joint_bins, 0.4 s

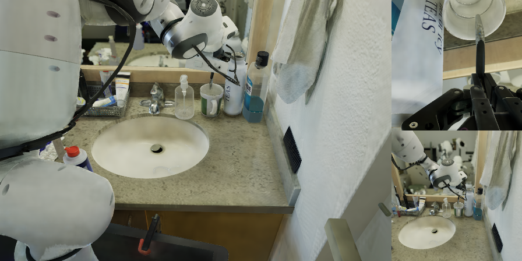R joints -2 33 -8 -101 44 169 -45, 779 -154 206, 61 -2 -79, 6 100 2, 11. Camera -206 -287 714, 75 15 -64, 21 -98 1

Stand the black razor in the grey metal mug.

107 143 155 129 139 147 107 0
